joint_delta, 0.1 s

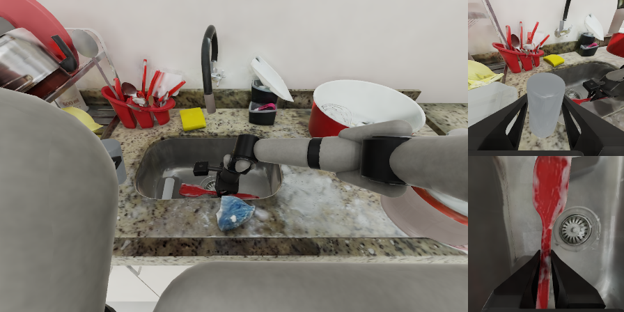R joints -50 4 -77 -69 21 44 -34, 471 106 -108, -1 32 -95, 100 -5 -3, 17. L joints -50 101 -92 -111 67 -43 -6, 411 365 117, 93 -28 -26, -30 -95 -4, 55. Torso joints 639. Base. Camera 63 60 476, 71 0 -71, 1 -100 0

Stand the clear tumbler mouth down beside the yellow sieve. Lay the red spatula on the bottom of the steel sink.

R531475500556470469498486 L550461484528516362568489 B500500500
